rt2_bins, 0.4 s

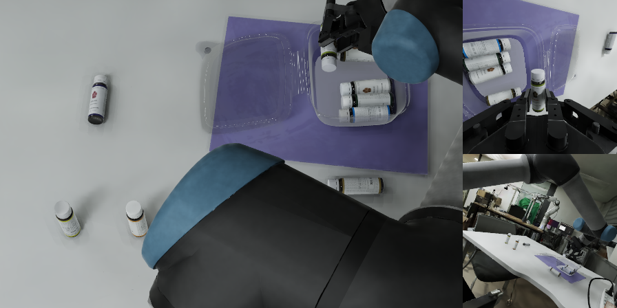R 825 -181 112, 24 43 -87, 3 89 45, 22. Camera 150 -34 1007, 48 0 -88, 1 -100 0

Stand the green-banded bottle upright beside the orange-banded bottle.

0 101 145 137 148 168 110 255
